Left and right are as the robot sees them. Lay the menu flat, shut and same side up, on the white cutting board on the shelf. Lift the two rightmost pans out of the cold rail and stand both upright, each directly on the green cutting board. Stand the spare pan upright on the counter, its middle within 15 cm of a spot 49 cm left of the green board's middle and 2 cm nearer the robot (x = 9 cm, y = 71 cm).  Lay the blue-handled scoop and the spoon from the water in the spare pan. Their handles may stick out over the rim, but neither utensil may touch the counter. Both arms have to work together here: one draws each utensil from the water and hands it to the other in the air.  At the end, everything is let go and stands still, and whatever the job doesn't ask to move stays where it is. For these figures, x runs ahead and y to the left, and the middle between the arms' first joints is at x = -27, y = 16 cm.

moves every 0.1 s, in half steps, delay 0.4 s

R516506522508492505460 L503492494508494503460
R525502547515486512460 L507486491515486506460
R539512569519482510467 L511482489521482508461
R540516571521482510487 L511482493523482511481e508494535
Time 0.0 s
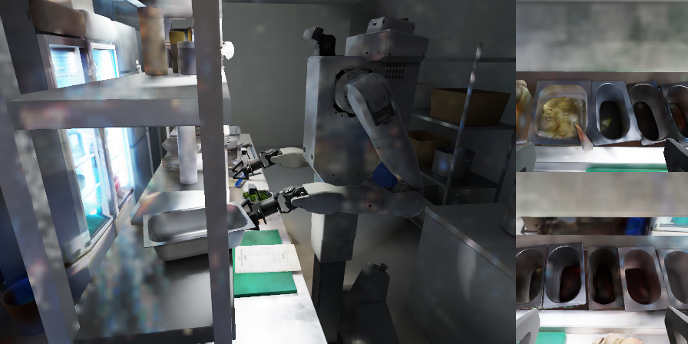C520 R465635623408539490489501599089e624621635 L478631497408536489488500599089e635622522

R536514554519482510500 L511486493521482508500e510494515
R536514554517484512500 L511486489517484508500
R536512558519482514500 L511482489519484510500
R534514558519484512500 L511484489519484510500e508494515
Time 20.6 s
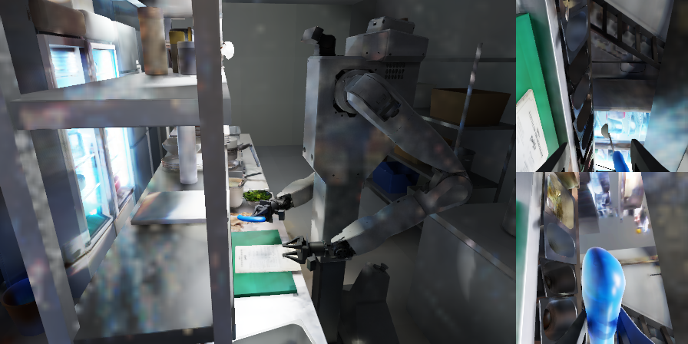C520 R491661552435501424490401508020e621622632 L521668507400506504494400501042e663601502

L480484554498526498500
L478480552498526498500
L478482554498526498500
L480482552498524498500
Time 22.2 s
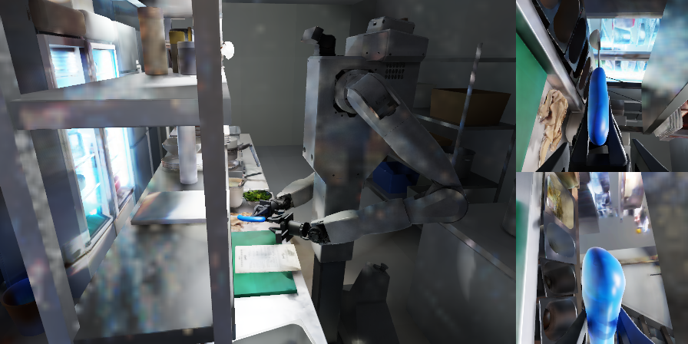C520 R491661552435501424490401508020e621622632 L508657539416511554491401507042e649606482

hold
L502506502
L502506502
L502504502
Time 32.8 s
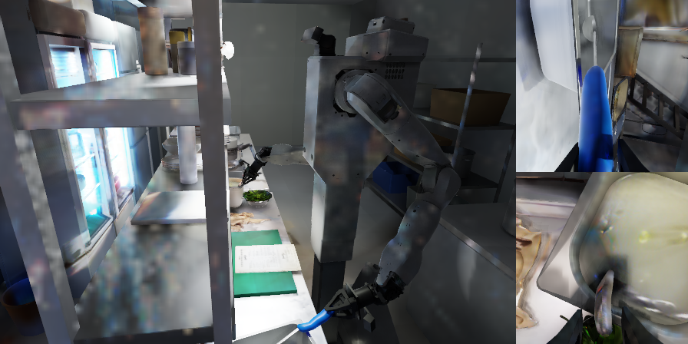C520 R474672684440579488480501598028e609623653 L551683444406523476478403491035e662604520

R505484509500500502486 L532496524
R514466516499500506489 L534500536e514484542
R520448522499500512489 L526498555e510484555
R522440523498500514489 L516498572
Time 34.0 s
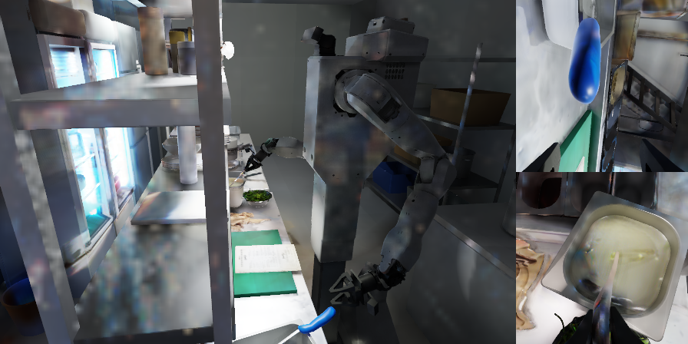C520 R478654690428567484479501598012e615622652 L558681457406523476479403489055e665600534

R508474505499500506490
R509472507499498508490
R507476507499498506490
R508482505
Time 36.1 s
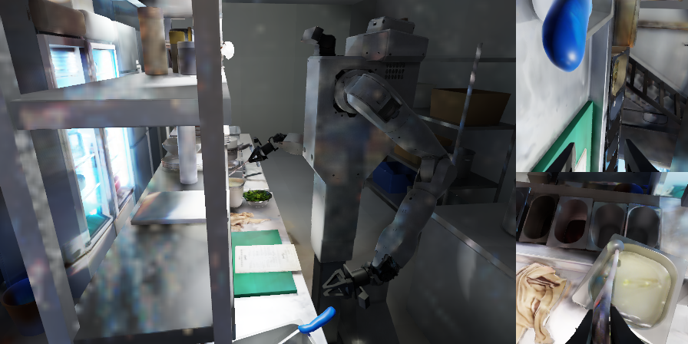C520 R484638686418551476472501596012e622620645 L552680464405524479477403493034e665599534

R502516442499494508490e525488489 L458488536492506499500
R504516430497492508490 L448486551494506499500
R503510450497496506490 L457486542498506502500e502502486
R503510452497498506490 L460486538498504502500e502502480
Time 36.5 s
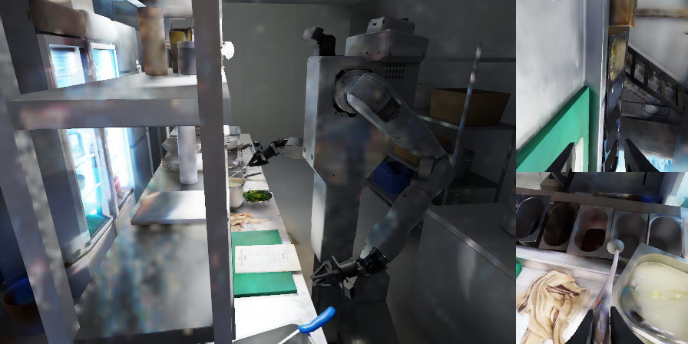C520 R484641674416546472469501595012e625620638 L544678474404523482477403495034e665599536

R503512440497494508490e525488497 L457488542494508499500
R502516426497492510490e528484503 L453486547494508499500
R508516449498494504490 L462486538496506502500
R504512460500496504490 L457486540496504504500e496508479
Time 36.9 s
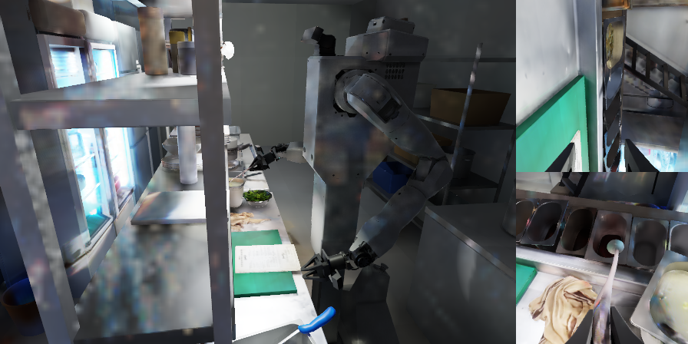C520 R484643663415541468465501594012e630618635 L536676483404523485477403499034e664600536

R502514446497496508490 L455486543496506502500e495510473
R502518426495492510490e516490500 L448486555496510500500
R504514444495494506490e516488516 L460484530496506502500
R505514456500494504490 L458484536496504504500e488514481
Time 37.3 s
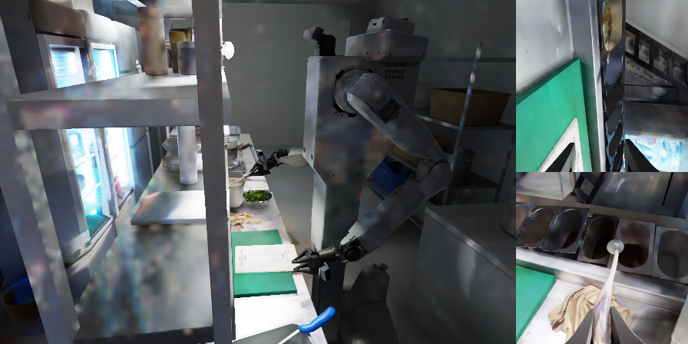C520 R485646651414536463461501592012e633616633 L529675491403523488476403503034e663601535

R503516456501496506490 L455488547496506502500e488514477
R502518428497494508490 L447486557494510499500
R502514442495496506490e507494509 L459486530494506501500
R501512452495496506490e508494521 L456482531496504504500
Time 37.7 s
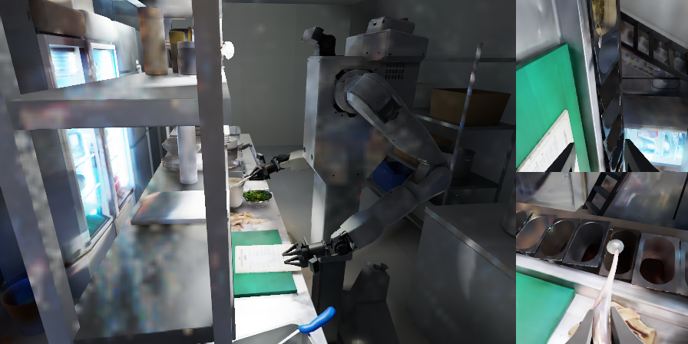C520 R485647638414529458457501590012e635615632 L520673499403523492477403507034e662603532

R502514446497492506490 L453486545496506502500e480518480
R503518438497494508490 L447486557496508502500e477522475
R502514444497494506490 L460486536496508504500
R502514448497494506490e499500512 L459486524494504501500
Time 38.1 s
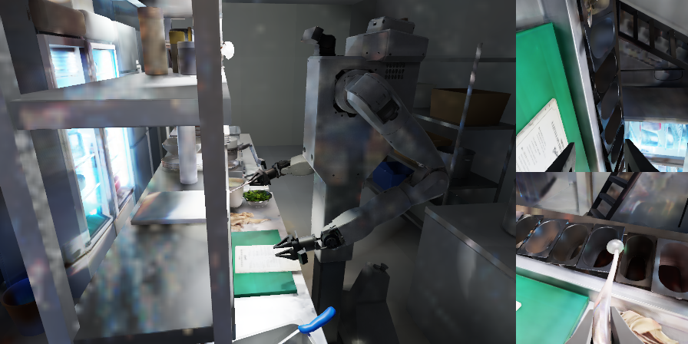C520 R485650626414524455454501589012e637614630 L512671509403523495477403511034e659606530

R500512444497494508490e496502520 L455488541494506499500
R501514432497492508490 L447484559496508502500e467524488
R499512454497496506490 L457484540498506504500e474520481
R498510449497496506490 L456484533496506504500
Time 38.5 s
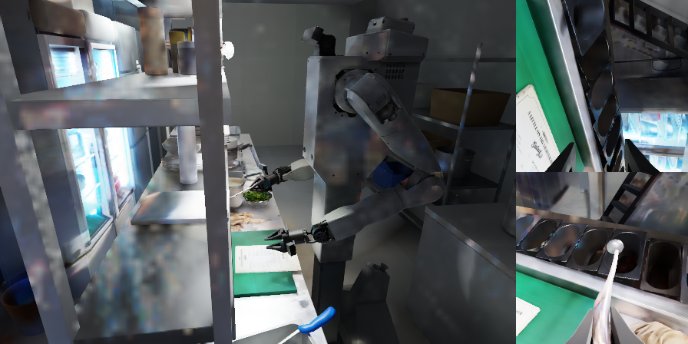C520 R486654616415520451451502587012e637614630 L504669518403522499478403514034e655609528

R499512437495494508490e489506509 L454490533494506501500
R500516428495494508490e485508512 L450490553496508502500
R502512448497492506490 L459486540498506502500
R498512460499496506490 L458484536498504502500e467520492
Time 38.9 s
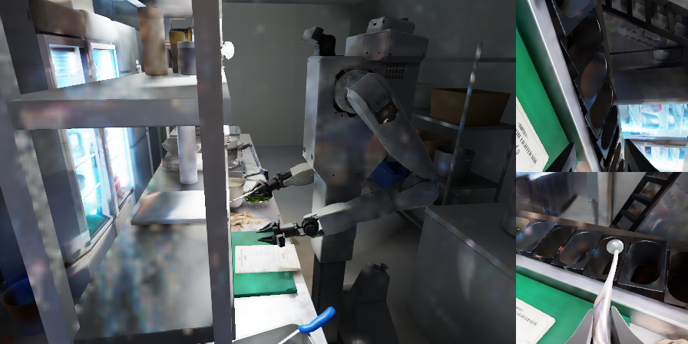C520 R487655605416515447447501585012e636614631 L496666528402522503479404517034e649613527

R497508475e490506501 L473490523e477514469
R499508454497494506490e486508500 L466488534496506502500
R500504468498496504490e490506501 L476496513e477514471
R495500487e492504501 L484496502e482510462
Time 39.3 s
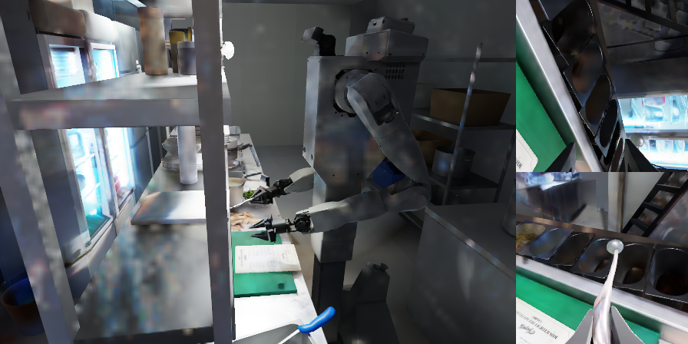C520 R487658593418509444444502583012e634616631 L488665536403522506479404521034e644617527

R499508472500498504490 L477492524498504502500
R500508468500496504490 L476494521
R502512446495494506490 L482494516
R499514434495494508490 L489492505
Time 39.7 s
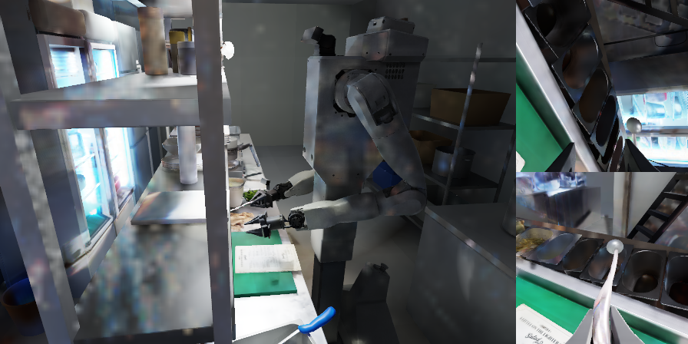C520 R487659586419506442442501581012e632617631 L483664541403522508480405522034e639619523

R498512425495492508490e470516497 L496496500
R496508445495494506490e475512509
R498508464497496506490
R494510477497498506490
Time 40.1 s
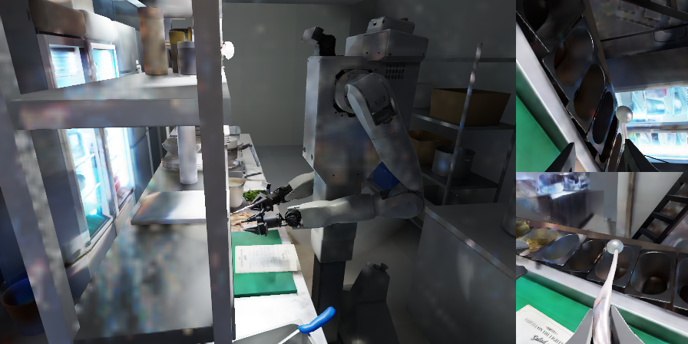C520 R488661580420503440440501580012e630618630 L480664544403522510480405524034e636621521

R500508466
R498504464498496504490e481508506
R499502470e483508512
R498502480
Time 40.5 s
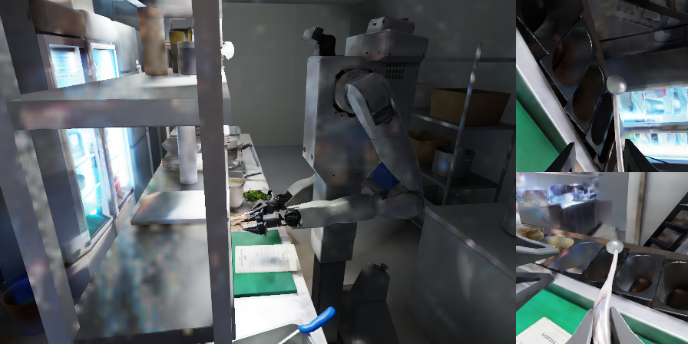C520 R488663569422497437437501578012e626620628 L480664544403522509481405524034e636621521

R495504493
R497502488500498504490
R500502484e487506509
R500504482e487506511
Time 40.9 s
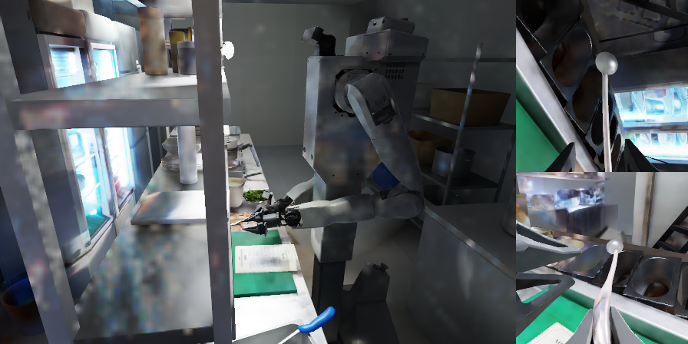C520 R489665562424495435435502576012e624621628 L480664544403522509481405524034e636621521

R502502486
hold
hold
hold
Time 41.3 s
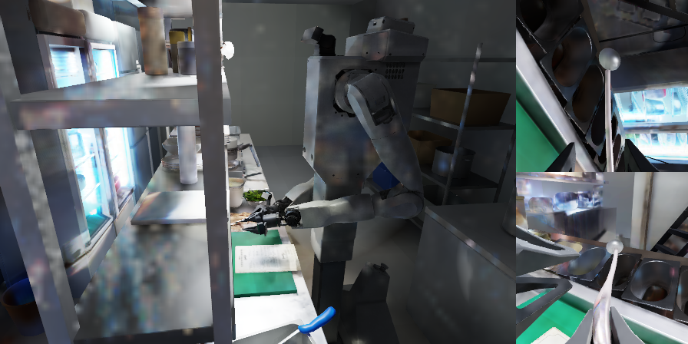C520 R488665560424494435435501576012e622622628 L480663544403522509481405524034e636621521

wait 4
L477504506500504500500
L454510513500508498500
L436510517500508498500
L430504516502508500500
L446502514502506500500
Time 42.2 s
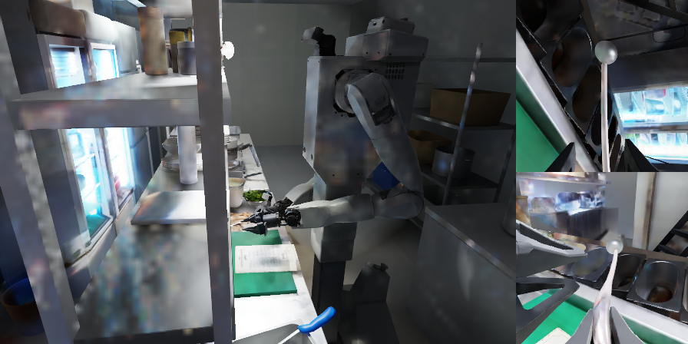C520 R488665559424493435435501576012e621622629 L480664544403522509481405524034e635622521

Re494502513 L460506512
Re494502513 L481506506502502498466
L495508508502502498466
L500504504500502498481
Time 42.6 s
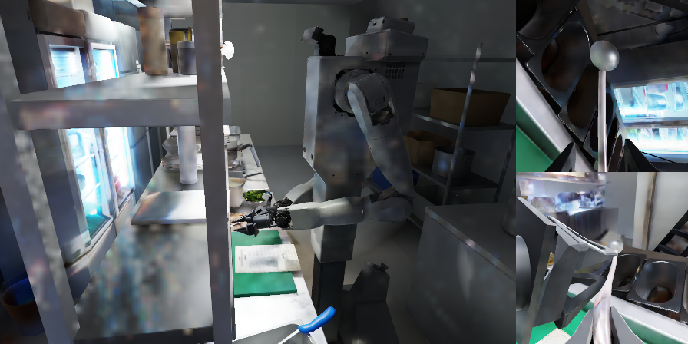C520 R488665559424493435435501576012e621622629 L469665547404523514481405525034e626625521

L498500504500500500494
L500502504500500500494
L500502504502502500494
L502502504
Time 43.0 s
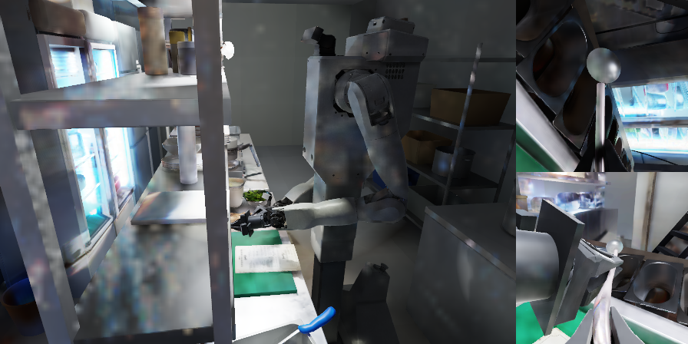C520 R488665559424493435435500576012e621622631 L465666547404523515481405525006e621627521

L502502504
R500500500498500500514
R502500500498498500513
R502498500500500500511
R502500502
R515502514
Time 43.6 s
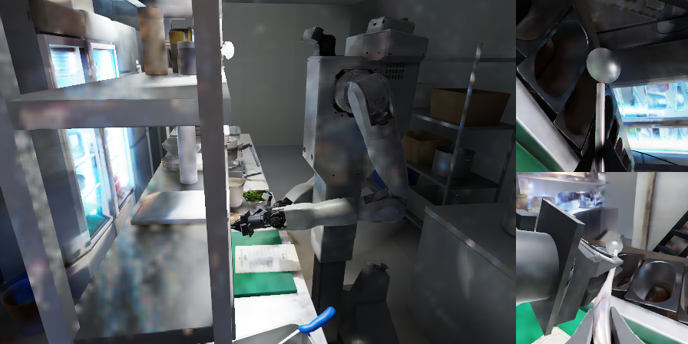C520 R488665559424493435435500576012e621622631 L465666547404523515481405525006e621627521

R524504521
R538506534 L493496469496498498494
R548510543 L488494440492498497494
R532508534 L490492449
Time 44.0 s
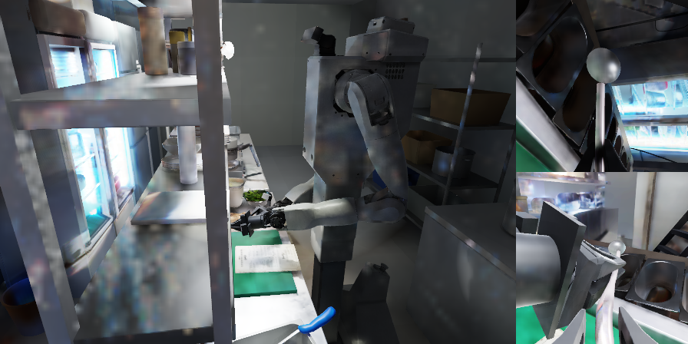C520 R488665559424493435435501576023e621622632 L465666548404523516481405524006e621627521

R510506533502500498492 L500494442490500497494
R491502541502502496492 L511498439489500493494
R478496554502506496500 L516494429487500494494
R488500539 L514502447490500497494
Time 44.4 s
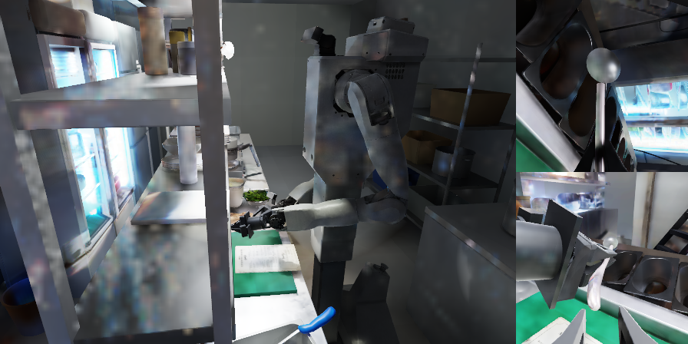C520 R495666565424494435435500576023e625620635 L464666543404525515479406526006e621627519

R478504536505504494500 L520506450489502493494
R461504544507508491500 L524506446487502491494
R447500557509510491500 L529500435485500492494e527488471
R461496542506506497500 L520502446489500495494e520492482
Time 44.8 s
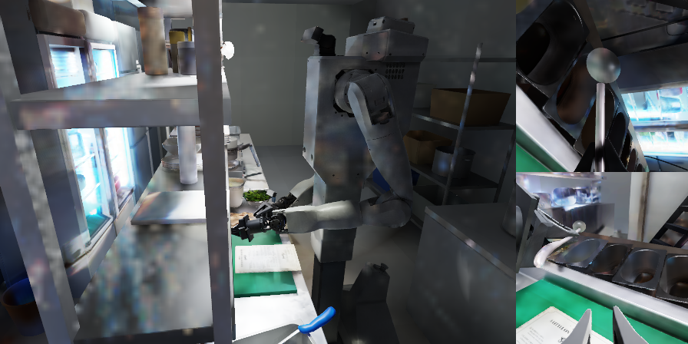C520 R493667572423496437436501577015e627619639 L465665531405529512476409533006e623626512

R460496538506506497500 L523506452489500493494
R453500543507508491500 L528508451487504491494
R444498552507512489500 L530502433485502490494
R457494540505508494500 L520504444487500493494
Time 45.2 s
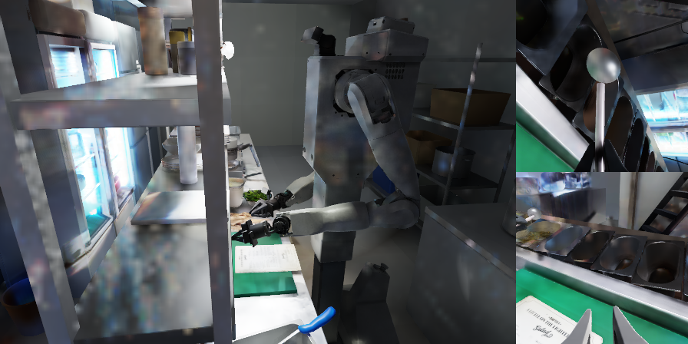C520 R487668580420504440440501580015e625619641 L469666520407535510471413540006e626624506

R460494536505506494500 L521504452489502493494
R453502541507508491500 L528506451487504493494
R442500552507510491500 L532504433485504490494
R457496540505508494500 L524506444487500493494e517486476
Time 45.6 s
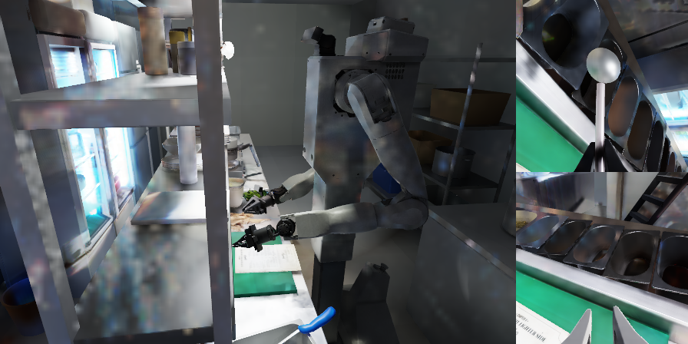C520 R478669589417512445445501584015e622621642 L474667509409542507466419547006e630622500

R456496537505508494500 L524506450489502493494e516488480
R451502543505508490500 L527506453489504491494
R444500550505510489500 L533506439487504489494
R457494540505506494500 L524506446489502493494
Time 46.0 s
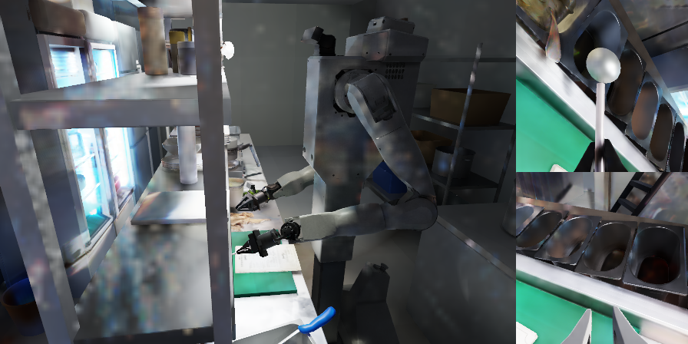C520 R470669596415520450450500586015e617623643 L479668499412547505463425555006e633619493

R456496537505506494500 L522506450491502493494
R451502543505508490500 L528508449489504489494
R444506552506510487500 L534508433487504489494
R459498540505508494500 L524504446489502493494
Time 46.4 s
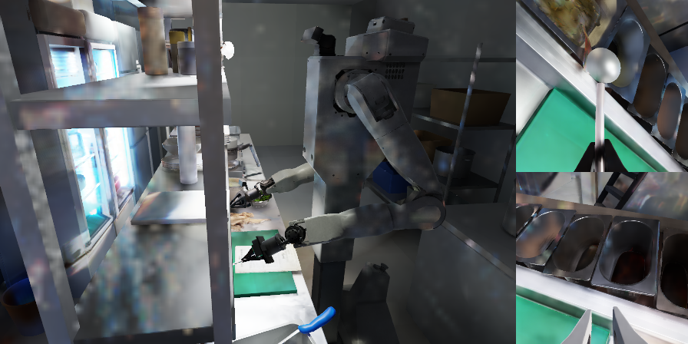C520 R461669604414527456455500589015e611625644 L484669489415553503459432561006e636616488

R456494537505508494500 L523506452489504491494e510484479
R451502545503508490500 L528512449489506489494
R444504552503510488500 L532510433487504489494
R457496544505506494500 L524506448491502491494
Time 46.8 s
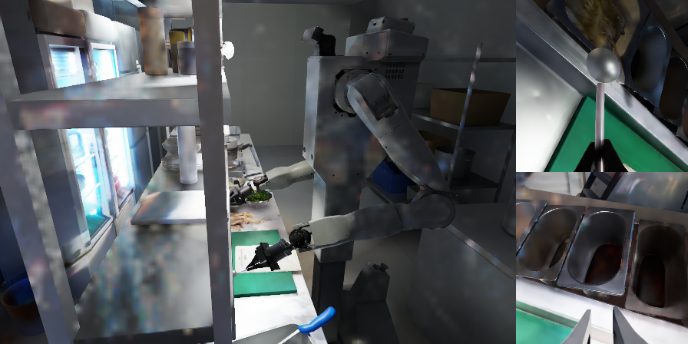C520 R452671612415535462459501591015e604626645 L489671478418558500457439566006e638612481

R457496540505506494500 L525508452491504491494
R453504545503508490500 L528510445489506489494
R446506554503510488500 L533510435487506487494
R457496542503508494500 L524506446491502491494
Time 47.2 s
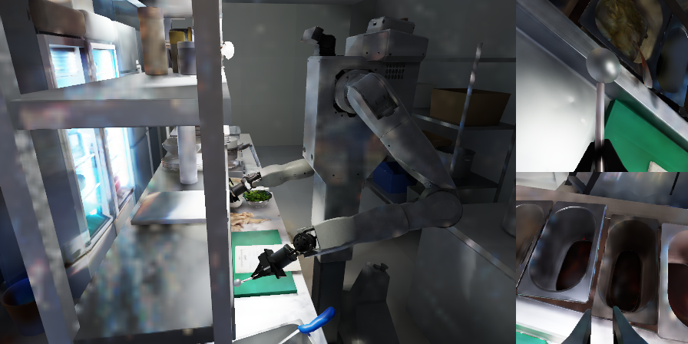C520 R443672620415542468465501594015e596628646 L494672468422563499455446571006e640609476

R459496542503506494500 L524508450491504493494
R455502547503506490500 L528512447491506489494
R449510559503510488500 L535514435489508487494e507478473
R461500546503508494500 L524508442491504491494e504486482
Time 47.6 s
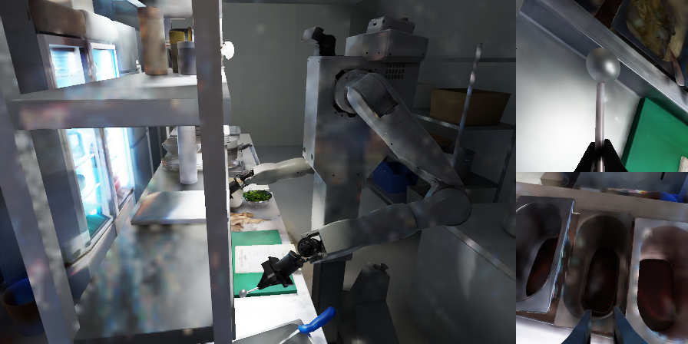C520 R435674628417549473469500595015e588629647 L499674458427568497453454576006e642604470

R459498542500506496500 L521508452493504491494
R457506548501506492500 L529514455493506489494
R453516559501508488500 L533512435491508487494
R463500546503508494500 L526508443491504489494
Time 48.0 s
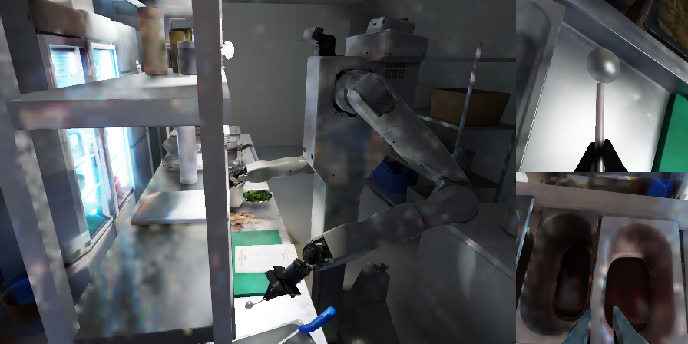C520 R427675637419555479474500597015e579629648 L504676447432573495453462580006e643600464

R461498546503506494500 L522506448491506491494e500488484
R457504548501506492500 L524508446493508491494e500488486
R457516558501508488500 L531514439493506489494
R465504544501506494500 L526512451493502491494
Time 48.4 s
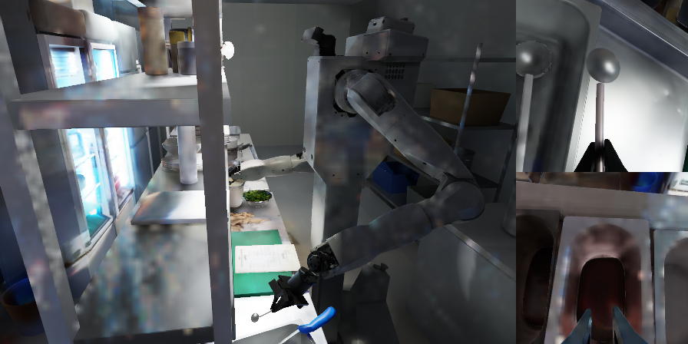C520 R420678646422560483479500598015e570628650 L510678438437578494454469583006e643596460

R470498539500506496500 L519506460493504491494
R474502533500506496500 L516504466495506493494
R476506532500504496500 L514504465497504494494
R481504528500504496500 L514504465495502493494e498500498
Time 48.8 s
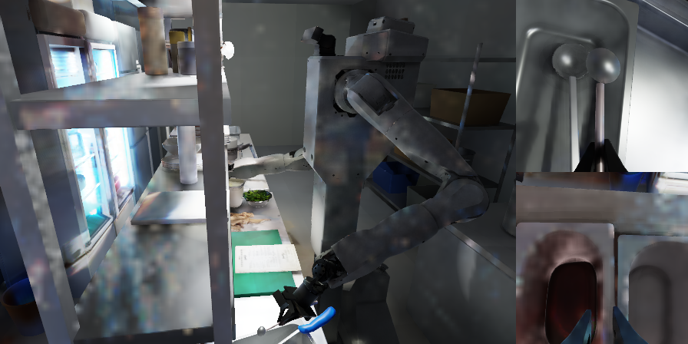C520 R413680654426566487483500599015e561626651 L514680428442581494456475586006e643593456

R483500524 L511502475496502496494e499506506
R486500521500502498500 L508502481
R490502519 L507504487498502498494
R490500517500502498500 L506502485
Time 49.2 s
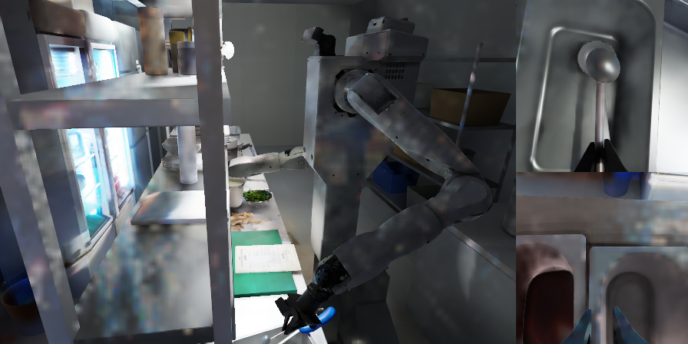C520 R408681660427568490486500599015e555625652 L517682422446584493457480588006e642590452

R490500515 L506502483498502496494
R488500515500502498500 L506500483e498504502
R493500513 L504498486e499508506
R495498508 L499498492
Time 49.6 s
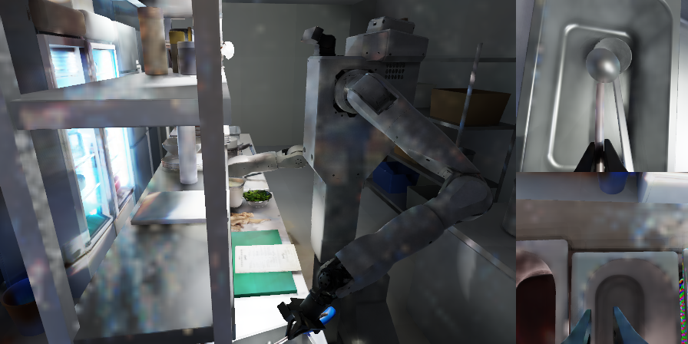C520 R406681663428569491487500599015e551624653 L519682419447585493458481589006e642590452

R500498504
hold
hold
hold
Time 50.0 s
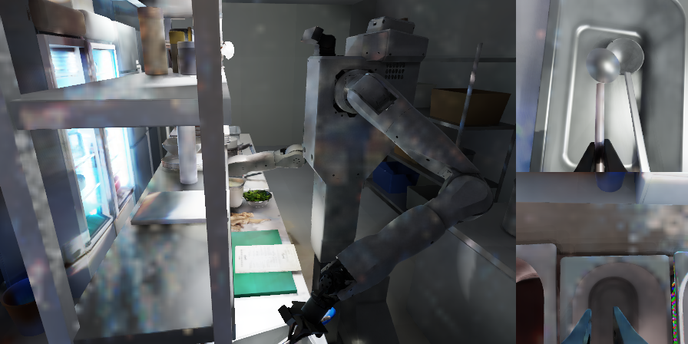C520 R404682665429570492489500599015e549623654 L520682415449585492458483589006e642590452

R489522505500500498500 L500522500500500496494
R479542508500500496500 L500544500503500492494
R473554509501502494500 L498554498503500490494
R469552505501500494500 L493550491503500490494
R472540503 L489538491501500494494
R478532500 L489526491500500496494
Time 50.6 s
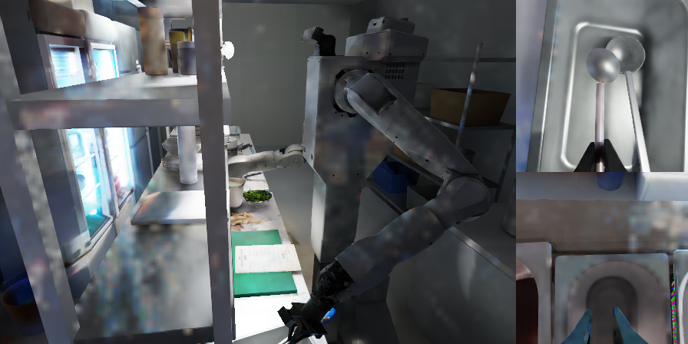C520 R404685666430571492489501599015e547622653 L521685416450586493458483589006e640592452

R484528498 L492520495
R487526494500500498500 L494520495500502498494
R491530491 L497512494
R489526489 L497502494
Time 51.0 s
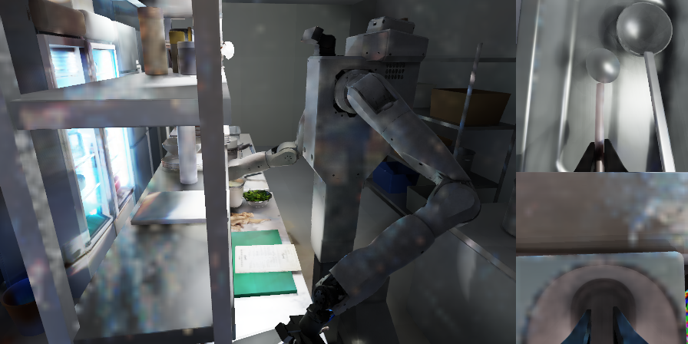C520 R399695668432573493490500599015e537619652 L521696416456590495457483588006e635595452

R491512491 L497494494498500500514
R495502493 L498494496498500500514e500488486
R498500496500498500540 L498492496498500500512e500486484
R498498496500498500540 L501492494
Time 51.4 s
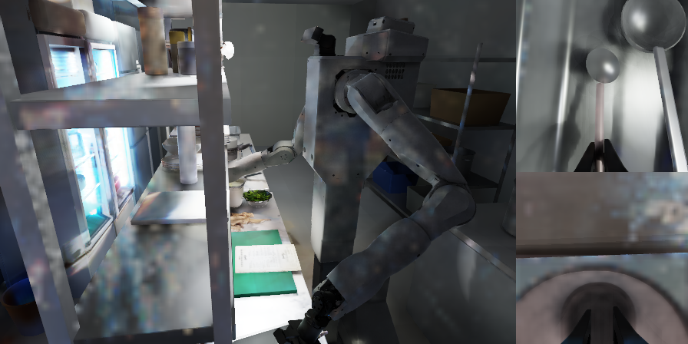C520 R397700669433574493490500599015e531616651 L521700417457590497457483589006e632597452

R500500498500500500540 L514478500
R500502498500500500539 L526462503
R500502498500500500539 L534452506
R498500498500500500539 L539454508
